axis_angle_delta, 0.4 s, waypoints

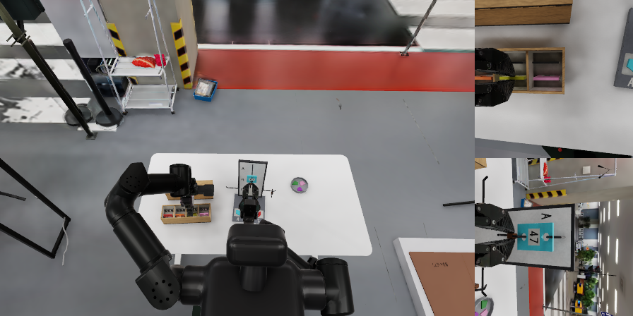R 468 -4 248, 98 -5 -19, -4 -100 1, 10. L 394 284 78, -12 -1 -99, -99 -9 12, 5. Camera -123 37 1324, 57 2 -82, 4 -100 0

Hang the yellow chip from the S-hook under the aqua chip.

right position: -0.2 0.0 -0.4; rotation: 0.37 -0.88 0.30 0.1; gripper: 0.0
left position: 0.5 -0.5 4.0; rotation: -0.10 -0.38 -0.92 0.2; gripper: 0.0
